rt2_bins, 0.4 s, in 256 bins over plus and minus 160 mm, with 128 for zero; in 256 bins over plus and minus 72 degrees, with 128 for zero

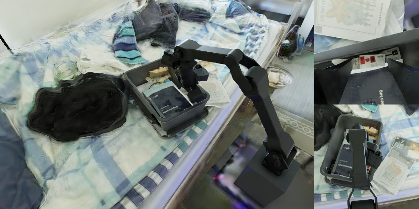R 410 -16 108, -13 -19 -97, -89 46 2, 67. Camera 64 503 760, 48 -43 -76, -70 -71 -4

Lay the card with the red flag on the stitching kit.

0 126 128 126 128 128 129 55
